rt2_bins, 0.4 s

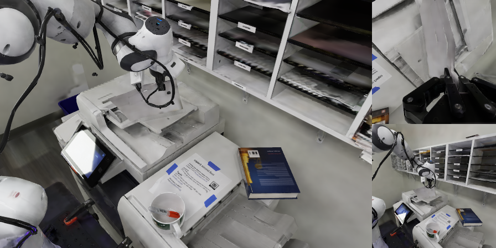R 654 172 298, 31 37 -88, 54 69 48, 8. Camera 46 -489 864, 57 49 -65, 65 -76 0

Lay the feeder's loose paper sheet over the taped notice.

0 119 91 126 133 129 164 255
